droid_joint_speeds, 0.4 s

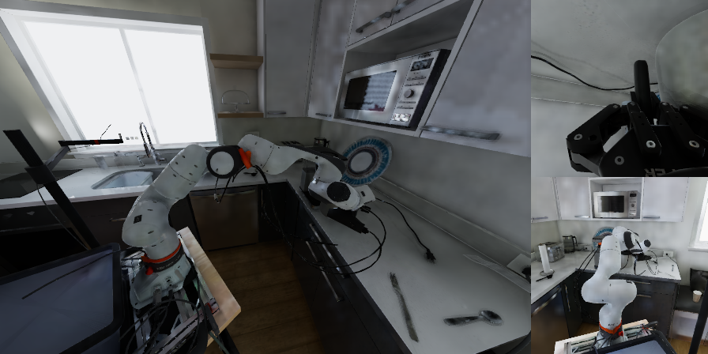R joints -18 46 -23 -77 88 145 -94, 754 -461 154, 80 -5 -59, 4 100 -4, 22. Camera 14 -583 619, 61 65 -45, 73 -69 0

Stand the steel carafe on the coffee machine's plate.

[0.15, 0.03, 0.08, 0.03, -0.01, 0.20, 0.10, 1.00]
